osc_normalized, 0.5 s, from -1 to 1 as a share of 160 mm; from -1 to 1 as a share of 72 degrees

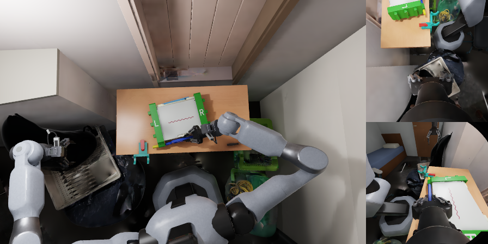R 366 -104 95, 5 71 -70, 100 -8 -1, 14. L 465 432 142, -5 -16 -99, -96 28 0, 90. Camera 284 -81 1363, 13 -4 -99, -31 -95 0

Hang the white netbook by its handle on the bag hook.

[-0.035, -0.004, 0.232, -0.001, -0.060, 0.004, 1.00, -0.003, 0.001, -0.004, 0.000, 0.000, 0.000, -1.00]
